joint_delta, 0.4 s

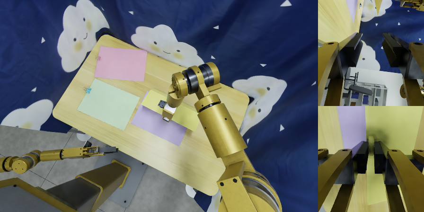R joints 16 82 -31 -45 122 85 -43, 482 -225 144, -2 0 -100, 100 -4 -2, 9. L joints -47 -96 143 -116 -30 3 -32, 227 -59 96, 50 -86 0, 13 8 99, 32. Camera 333 -240 893, 22 10 -97, 43 -90 1

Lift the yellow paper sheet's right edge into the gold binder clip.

R433487496455511468520494 L498506502503499494501502
